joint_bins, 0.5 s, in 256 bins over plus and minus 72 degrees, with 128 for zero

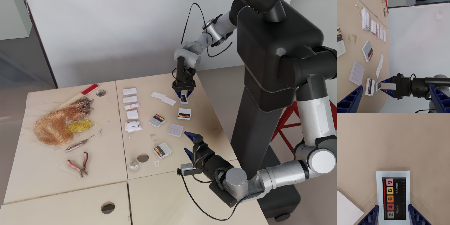R joints -18 -47 33 -115 -36 97 48, 251 -276 23, -1 -21 -98, -100 3 0, 38. L joints -2 42 -6 -87 128 61 105, 356 153 174, 43 -89 -16, 0 -18 98, 85. Camera 562 807 1014, -15 -70 -70, -98 21 0

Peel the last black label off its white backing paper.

125 125 134 131 126 122 131 89 128 128 128 128 128 128 128 211
